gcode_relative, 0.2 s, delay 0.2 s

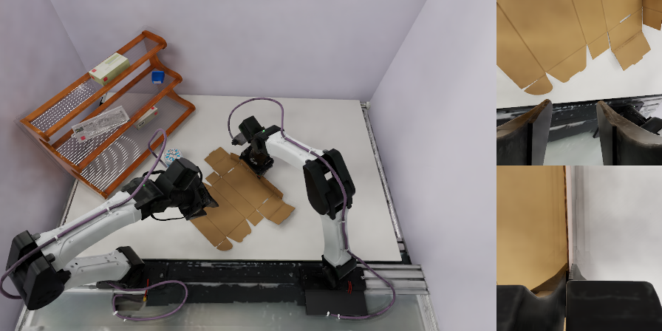R 347 -79 34, 17 14 -97, 71 -70 2, 2. L 171 80 144, 38 -42 -82, 35 -76 55, 44. Camera -184 1 969, 52 -4 -85, 0 -100 5

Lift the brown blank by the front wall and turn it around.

T1 G91 G1 X9.1 Y5.1 Z-0.3 A0.0 B0.2 C8.5 S0.0
T2 G91 G1 X3.9 Y0.0 Z0.0 A0.7 B0.5 C-0.4 S44.4
